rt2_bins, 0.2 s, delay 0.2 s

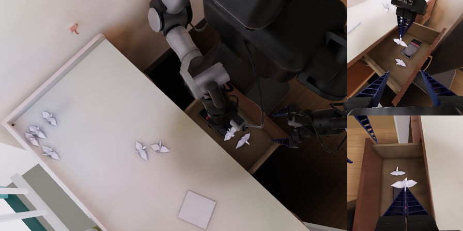R 168 126 1, 1 57 -82, 100 -2 0, 5. L 52 241 15, 51 -58 -64, -77 -63 -5, 91. Camera 469 136 1250, -15 -15 -98, -70 72 0

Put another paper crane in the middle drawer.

0 124 132 114 130 128 127 247 118 127 126 127 129 132 31
